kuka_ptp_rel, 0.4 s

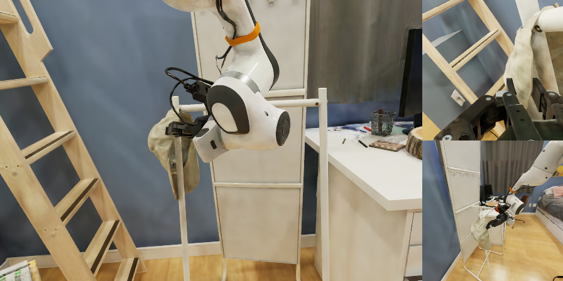R joints -2 28 8 -124 79 97 54, 468 302 193, -20 97 -17, 90 11 -41, 24. Camera 112 -359 382, 57 77 -28, 79 -61 -7

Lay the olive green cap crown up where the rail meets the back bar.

PTP_REL {A1 0.14, A2 0.11, A3 -0.12, A4 0.06, A5 0.06, A6 -0.02, A7 -0.06}
GRIP(23.5)
